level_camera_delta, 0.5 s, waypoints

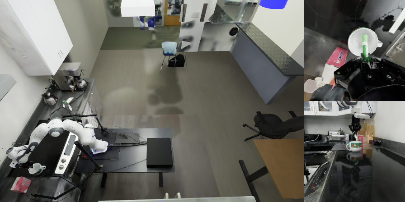R -1322 1716 546, 6 99 -14, 91 0 42, 17. Camera 1877, 0 75 66, 100 0 0

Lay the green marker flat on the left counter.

R552488457504557481483
